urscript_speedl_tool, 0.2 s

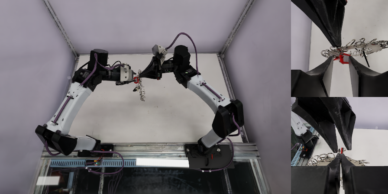R -26 605 464, -99 2 -13, -13 2 99, 2. L -63 616 457, 90 39 19, -3 49 -87, 30. Camera 951, -1 87 49, 100 1 0

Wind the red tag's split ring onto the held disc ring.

speedl(in_tool([0.000, 0.000, 0.000, 0.00, 0.00, 0.00]), a=5) # right
rq_move(255) # right
speedl(in_tool([-0.003, -0.005, -0.002, 0.00, -0.01, -0.74]), a=5) # left
rq_move(172) # left
